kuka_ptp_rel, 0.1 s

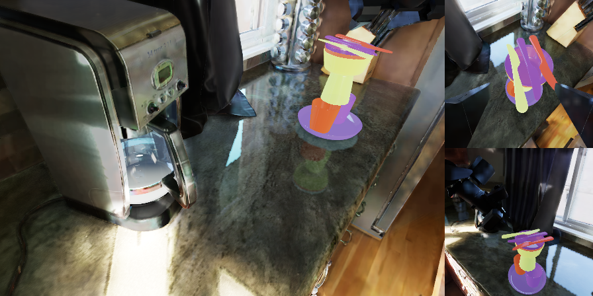R joints -9 92 121 -78 21 22, 349 -119 304, 54 -45 -71, -63 -77 0, 86. Camera 188 545 427, 52 -60 -60, -75 -66 2

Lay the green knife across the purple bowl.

PTP_REL {A1 0.16, A2 -1.33, A3 -1.00, A4 0.89, A5 0.10, A6 0.05}
GRIP(85.9)
